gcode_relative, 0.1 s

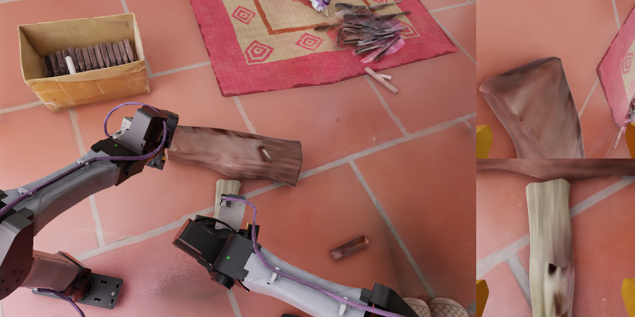R 201 -18 121, 64 2 -77, 4 -100 1, 93. L 391 189 137, 69 -7 -72, 70 -15 70, 91. Camera 1 1 865, 45 -2 -89, 18 -98 11

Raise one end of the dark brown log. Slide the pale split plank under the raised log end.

T1 G91 G1 X0.5 Y0.2 Z0.3 A0.0 B-0.2 C0.0 S93.0
T2 G91 G1 X-0.9 Y-1.6 Z-1.8
